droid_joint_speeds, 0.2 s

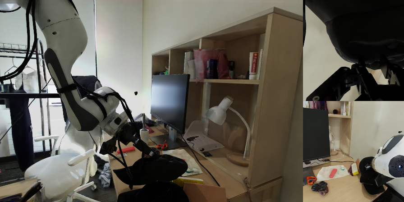R joints 6 8 1 -144 -104 134 119, 529 -64 191, 55 -64 -54, 47 77 -43, 31. Camera 225 -489 483, 55 82 -15, 83 -55 2

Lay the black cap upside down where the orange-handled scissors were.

[0.14, 0.01, 0.08, -0.09, -0.38, -0.17, -1.00, 1.00]
